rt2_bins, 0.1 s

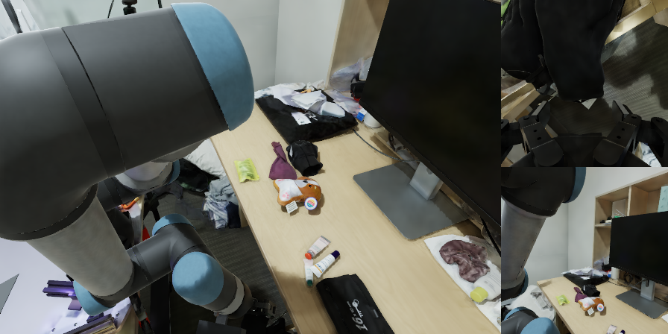R 295 -224 -80, 37 6 -93, -77 58 -27, 75. Camera 188 -497 648, 26 69 -68, 94 -35 0

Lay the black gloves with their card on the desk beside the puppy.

0 130 128 122 128 128 128 30
